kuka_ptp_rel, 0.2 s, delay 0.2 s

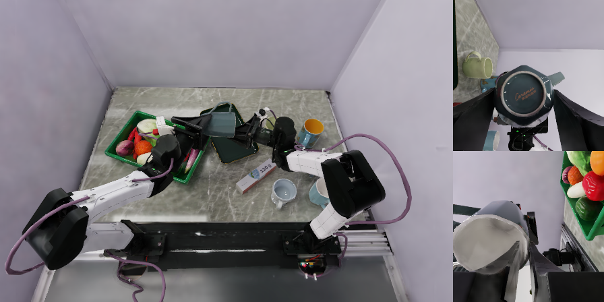R joints 22 96 43 50 -43 92, 330 -20 230, 41 91 -4, -7 -1 -100, 14. L joints -39 74 35 36 -16 -88, 336 55 270, 92 -38 -4, 2 -4 100, 78. Camera -124 9 863, 51 -2 -86, -1 -100 2

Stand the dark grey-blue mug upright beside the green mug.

R: PTP_REL {A1 -0.07, A2 0.14, A3 0.01, A4 0.36, A5 -0.35, A6 -0.01}
R: GRIP(0.0)
L: GRIP(36.3)
